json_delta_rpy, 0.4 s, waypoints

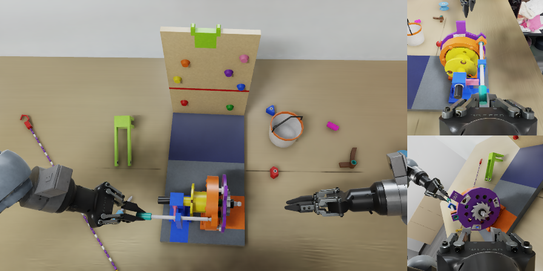R 354 -195 153, 2 93 -37, 52 -32 -79, 35. L 328 140 159, -5 -70 -71, -100 4 3, 15. Camera 152 1 913, 45 0 -90, 0 -100 0

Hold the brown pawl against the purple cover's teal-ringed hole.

{"right": {"position": {"x": 0.1, "y": 0.0, "z": 0.0}, "rotation": {"roll": -0.1, "pitch": 0.1, "yaw": -0.1}, "grip": 0.35}, "left": {"position": {"x": -0.9, "y": -10.6, "z": 1.7}, "rotation": {"roll": -0.2, "pitch": -0.1, "yaw": -0.2}, "grip": 0.00}}
